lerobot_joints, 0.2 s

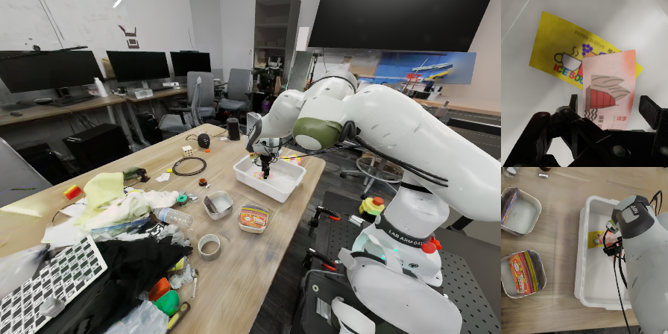R joints 16 63 -43 -99 60 136 87, 575 -258 9, 0 0 -100, 56 -83 1, 73. Camera 276 507 657, 37 -72 -59, -87 -48 3
{"j1.pos": 15.5, "j2.pos": 63.0, "j3.pos": -42.7, "j4.pos": -98.8, "j5.pos": 59.7, "j6.pos": 135.7, "j7.pos": 87.2, "grip.pos": 88}

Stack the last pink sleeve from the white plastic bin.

{"j1.pos": 15.7, "j2.pos": 62.6, "j3.pos": -42.9, "j4.pos": -99.0, "j5.pos": 59.5, "j6.pos": 135.2, "j7.pos": 87.6, "grip.pos": 88}
